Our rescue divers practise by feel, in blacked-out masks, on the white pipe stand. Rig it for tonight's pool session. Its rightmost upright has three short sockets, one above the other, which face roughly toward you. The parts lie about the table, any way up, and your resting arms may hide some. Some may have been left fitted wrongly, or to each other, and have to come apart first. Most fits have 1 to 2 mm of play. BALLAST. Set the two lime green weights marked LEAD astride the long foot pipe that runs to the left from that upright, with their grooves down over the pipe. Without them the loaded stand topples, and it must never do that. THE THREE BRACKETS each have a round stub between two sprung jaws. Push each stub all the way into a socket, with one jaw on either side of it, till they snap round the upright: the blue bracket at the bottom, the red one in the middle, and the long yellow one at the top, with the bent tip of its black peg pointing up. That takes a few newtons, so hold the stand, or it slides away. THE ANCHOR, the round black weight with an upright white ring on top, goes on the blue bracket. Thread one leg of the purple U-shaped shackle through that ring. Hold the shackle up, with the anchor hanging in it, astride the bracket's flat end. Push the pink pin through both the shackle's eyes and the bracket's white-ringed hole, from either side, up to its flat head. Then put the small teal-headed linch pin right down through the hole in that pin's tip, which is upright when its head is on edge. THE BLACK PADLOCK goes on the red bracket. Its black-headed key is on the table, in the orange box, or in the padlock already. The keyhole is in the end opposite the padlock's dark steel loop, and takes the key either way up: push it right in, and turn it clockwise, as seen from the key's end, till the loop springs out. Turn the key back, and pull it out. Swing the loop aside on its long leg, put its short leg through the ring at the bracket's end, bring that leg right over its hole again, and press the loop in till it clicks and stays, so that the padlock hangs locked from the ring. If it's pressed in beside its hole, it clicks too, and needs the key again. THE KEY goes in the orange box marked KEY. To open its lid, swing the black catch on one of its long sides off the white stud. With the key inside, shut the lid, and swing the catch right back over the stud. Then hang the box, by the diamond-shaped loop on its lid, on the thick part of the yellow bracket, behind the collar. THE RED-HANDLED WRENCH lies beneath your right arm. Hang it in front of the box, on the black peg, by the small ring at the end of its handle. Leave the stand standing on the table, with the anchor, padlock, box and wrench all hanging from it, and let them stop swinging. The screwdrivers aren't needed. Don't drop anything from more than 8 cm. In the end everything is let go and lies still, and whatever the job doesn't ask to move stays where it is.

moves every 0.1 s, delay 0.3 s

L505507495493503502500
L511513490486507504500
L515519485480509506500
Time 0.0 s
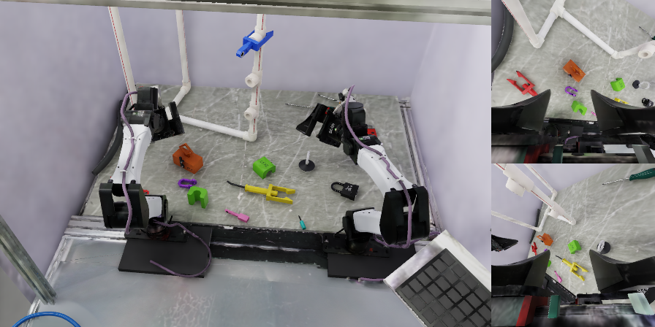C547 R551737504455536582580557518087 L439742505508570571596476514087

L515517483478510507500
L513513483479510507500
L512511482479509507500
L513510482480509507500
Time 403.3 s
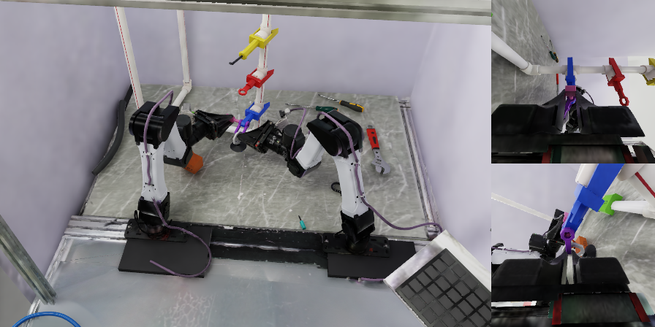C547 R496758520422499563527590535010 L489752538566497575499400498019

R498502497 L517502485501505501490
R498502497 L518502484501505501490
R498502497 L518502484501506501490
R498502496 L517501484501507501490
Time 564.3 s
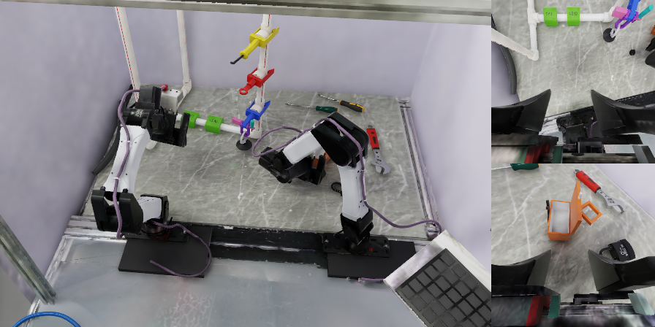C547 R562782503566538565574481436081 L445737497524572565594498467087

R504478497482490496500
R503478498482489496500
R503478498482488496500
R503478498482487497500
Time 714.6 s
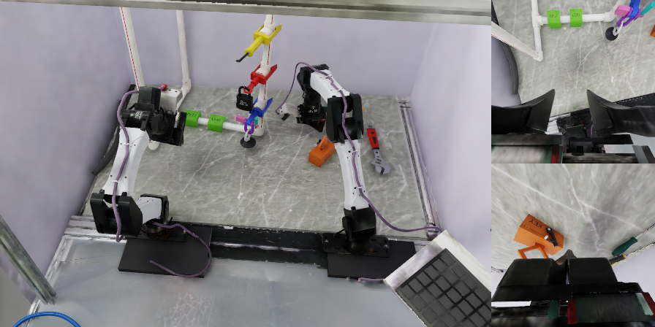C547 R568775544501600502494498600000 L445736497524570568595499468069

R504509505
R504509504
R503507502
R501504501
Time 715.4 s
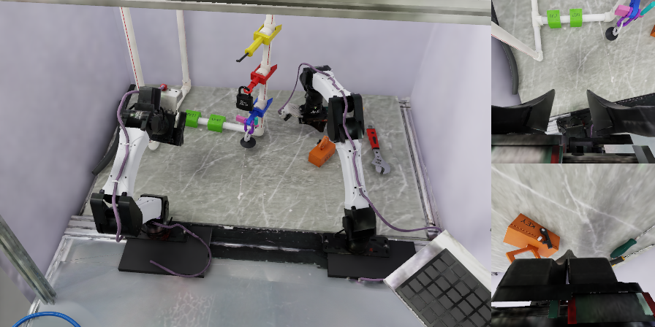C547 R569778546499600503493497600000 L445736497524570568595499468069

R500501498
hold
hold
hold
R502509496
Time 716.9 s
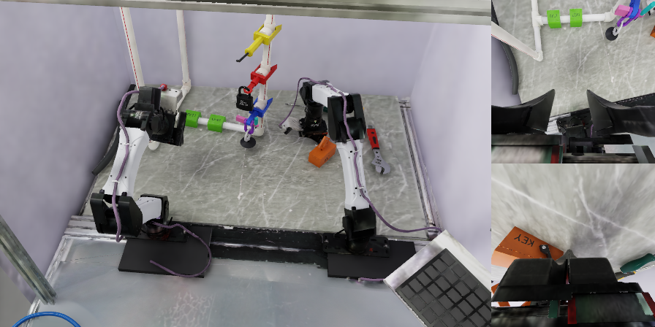C547 R570790542500600502492498600000 L445736497524570568595499468069

R493472486
R494472486
R494473486
R494474485
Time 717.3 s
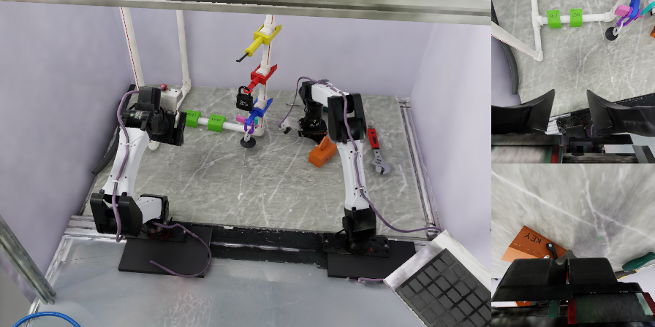C547 R569787539500600500493500600000 L445736497524570568595499468069

R493476485
R494478486
R493480486
R493480486
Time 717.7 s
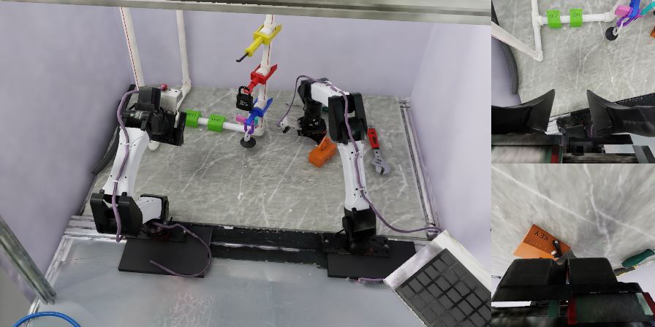C547 R568784537500600501493499600000 L445736497524570568595499468069

R493480486
R495481488
R497482490
R498483492
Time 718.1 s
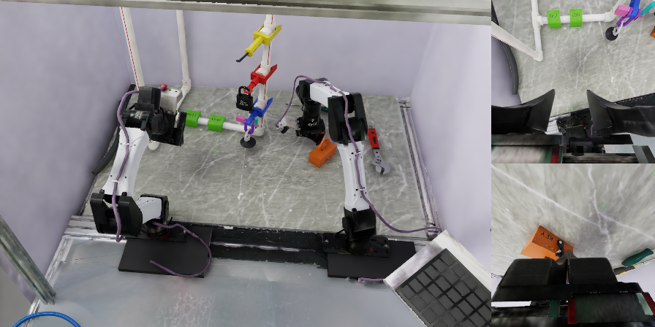C547 R566783536500600501493499600000 L445736497524570568595499468069

R498483492
R498484492
R499489493
R501496495
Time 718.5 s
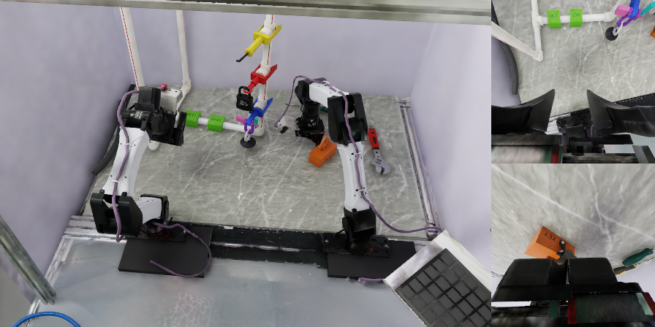C547 R566781535500600502493498600000 L445736497524570568595499468069

R502503496
R502505497
R502505497
R502505497
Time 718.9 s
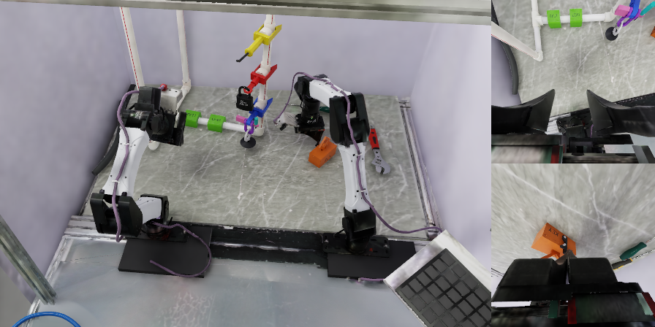C547 R565777534500600503494497600000 L445736497524570568595499468069

R502505497
R502505497
R502504498
R501504498
R501504498
R501504498
R499501505
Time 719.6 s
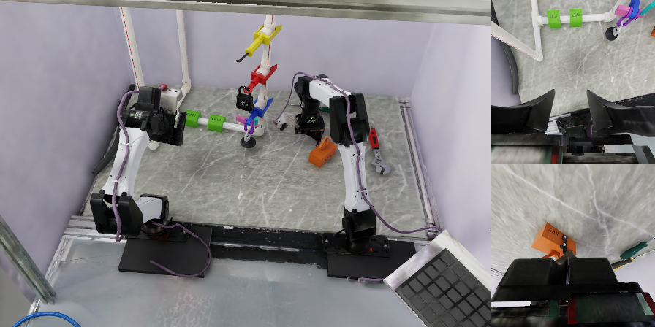C547 R565777534501600503494497600000 L445736497524570568595499468069

R497499511
R496498511
R493485513
R489470516
R489469516504500501500
R490478515505499502500
R493490511505499502500
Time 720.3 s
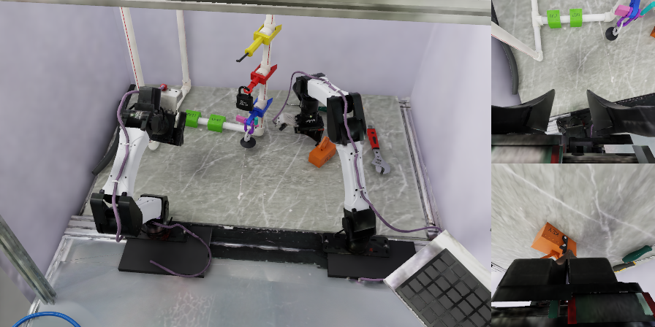C547 R565777534503600497495503600000 L445736497524570568595499468069

R495495513506499502500
R494496518508499503500
R494496519508499503500
R494496519508499503500
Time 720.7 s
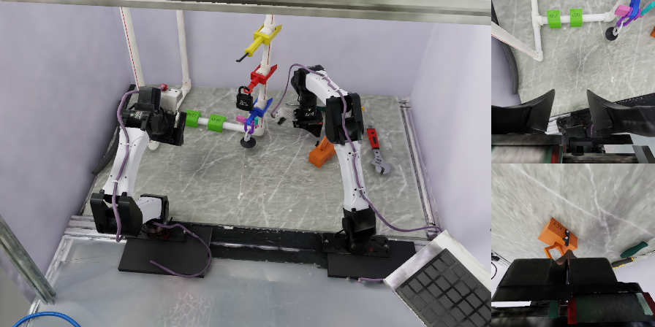C547 R564772533503600494495506600000 L445736497524570568595499468069

R494496518508499503500
R495497514506499502500
R497499509504499502500
R498499505
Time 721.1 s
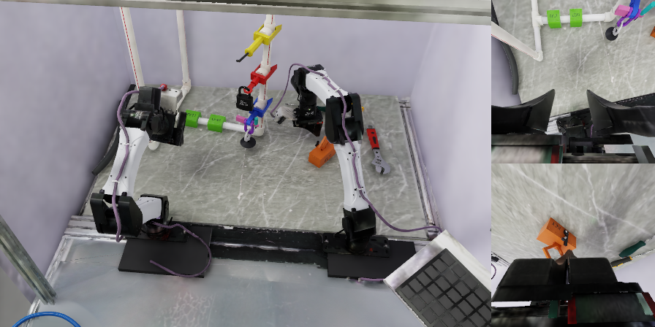C547 R563771536502600498495502600000 L445736497524570568595499468069

hold
hold
hold
R500500498
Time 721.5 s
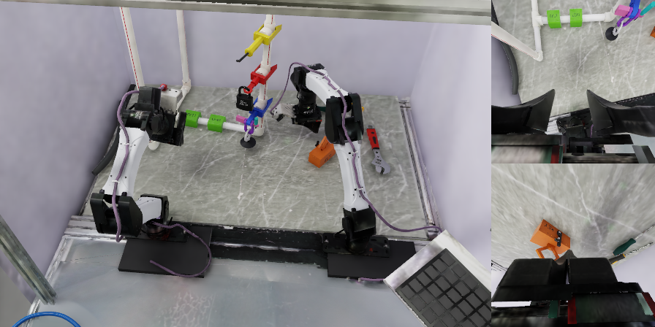C547 R563771538501600502494498600000 L445736497524570568595499468069

hold
hold
hold
hold
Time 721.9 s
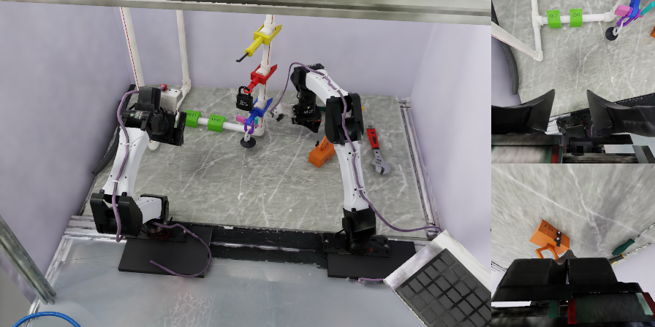C547 R562771538501600502494498600000 L445736497524570568595499468069

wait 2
R514480503504502499535
R526461508508505499535
R536442508513509497529
R543424506518514496500
R535435501516512495500
R530436494516515494500
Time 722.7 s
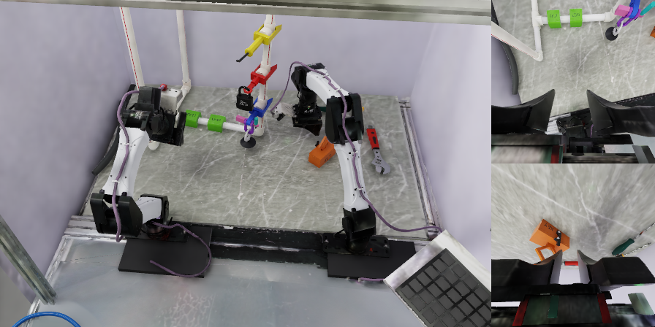C547 R565768540500600504495496600035 L445736497524570568595499468069

R527442490516518493500
R526446486516522492500
R526445483518525492500
R524447480518527493500
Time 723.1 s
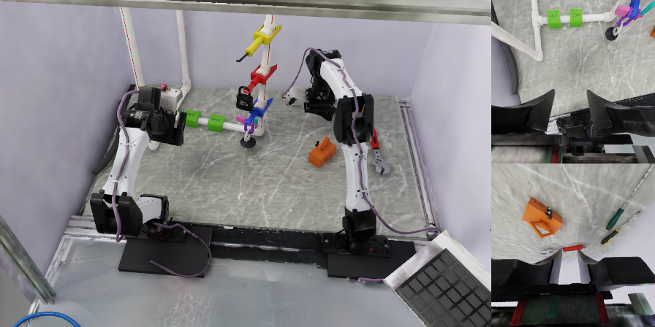C547 R573752540504598518506482598035 L445736497524570568595499468069

R522453478518528493500
R519461478517528494500
R516467478517528495500
R513470479518528496500
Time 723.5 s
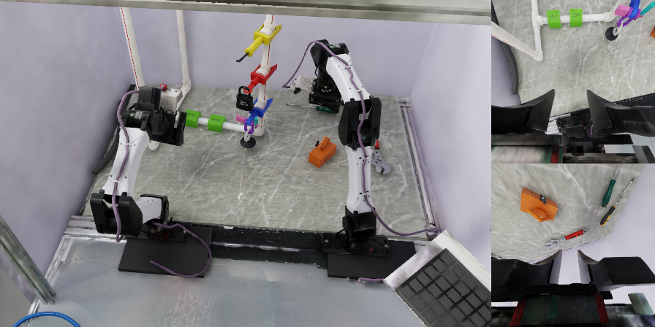C547 R579737536513594530525467591035 L445736497524570568595499468069

R512470481520528496500
R511471484522528497500
R510472486524528498500
R509474487525528499500
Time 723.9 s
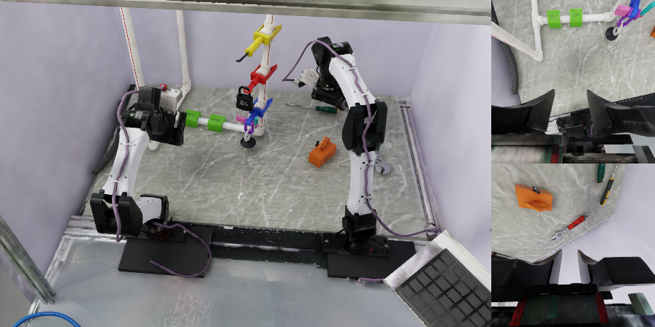C547 R581731528523590536542457580035 L445736497524570568595499468069

R508476488525529499500
R507478489526528500500
R506480490527528501500
R506483491527527502500
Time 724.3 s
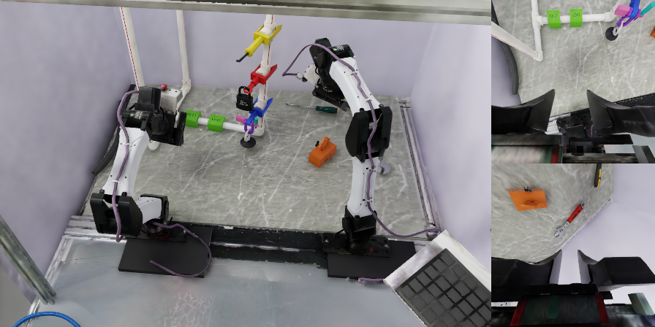C547 R582726523533584543558446562035 L445736497524570568595499468069

R505483492528527502500
R504484494530527503500
R503486495530526503500
R502488497530526504500
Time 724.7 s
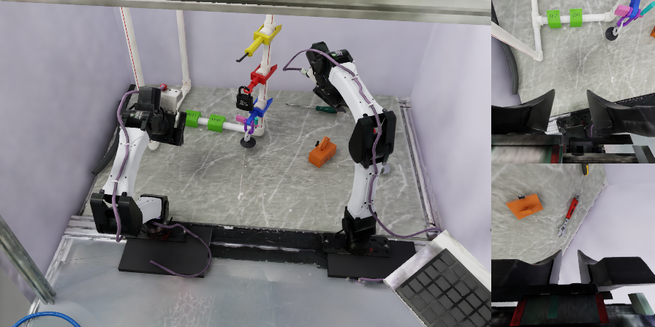C547 R582724518541577549569439539035 L445736497524570568595499468069

R502489498531525504500
R501491499532525505500
R500493499532524505500
R499493501533524506500
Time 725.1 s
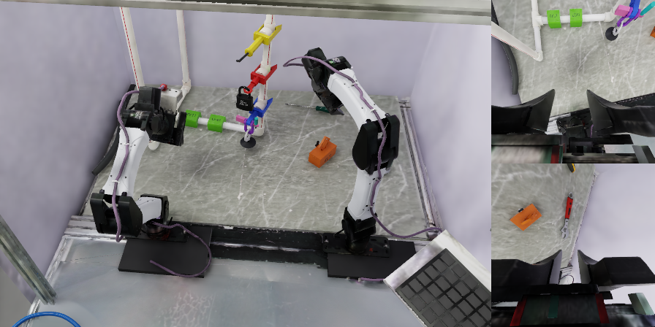C547 R581724515548570554577437513035 L445736497524570568595499468069

R498494503534523507500
R497497504534523507500
R496499504535522508500
R495501506535521508500
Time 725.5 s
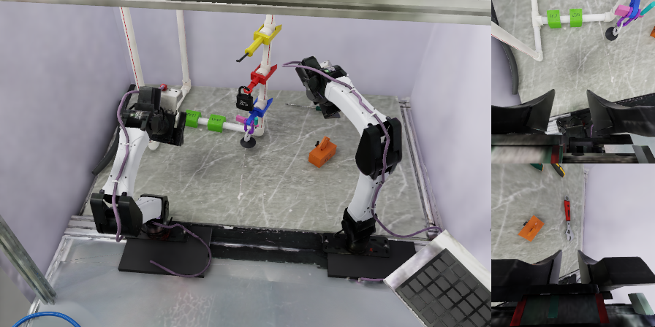C547 R578727513554561558580442488035 L445736497524570568595499468069

R494504507536521509500
R492508508537520509500
R490511509537519509500
R488517509537517509500
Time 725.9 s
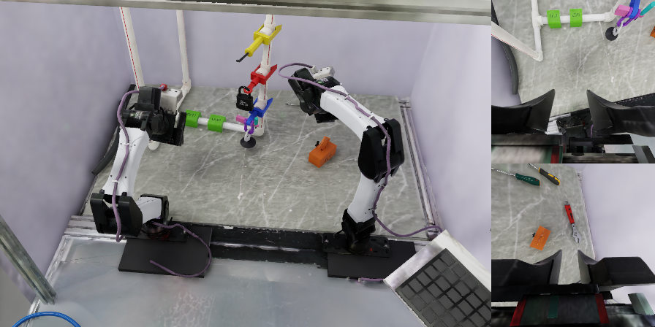C547 R575732512559553561580453464035 L445736497524570568595499468069

R487520511536516509500
R491515511532514508500
R491518511528512506500
R491523510525511505500
